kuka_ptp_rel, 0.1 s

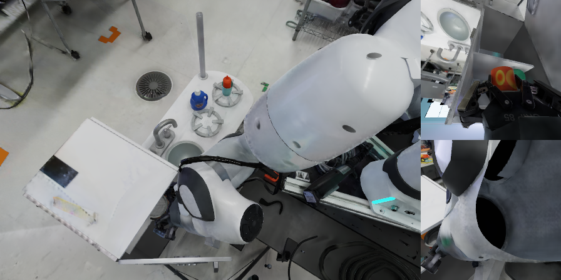R joints 41 36 -1 -117 -125 159 141, 488 402 293, 64 17 -75, -32 94 -6, 63. Camera 296 435 1062, 22 -33 -92, -83 -56 0

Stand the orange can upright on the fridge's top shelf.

PTP_REL {A1 0.12, A2 1.56, A3 -0.19, A4 1.29, A5 2.72, A6 -1.59, A7 0.14}
GRIP(22.8)
